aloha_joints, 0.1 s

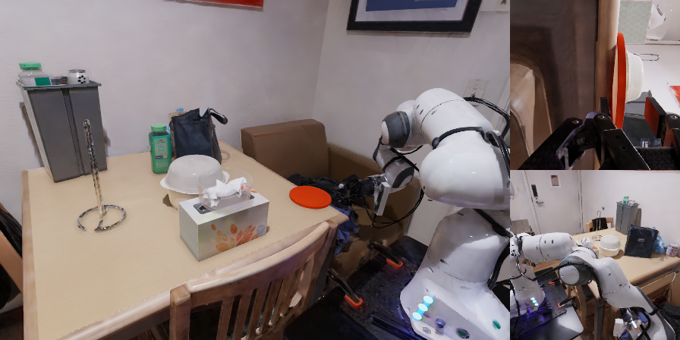R joints -42 75 -20 -72 71 60 -69, 459 -268 7, 29 96 -3, 0 4 100, 40. Camera -62 634 545, 67 -61 -42, -64 -76 7
[-0.741, 1.305, -0.353, -1.254, 1.243, 1.053, -1.196, 0.46]

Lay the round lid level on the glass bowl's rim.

[-0.758, 1.359, -0.336, -1.171, 1.267, 1.041, -1.138, 0.46]
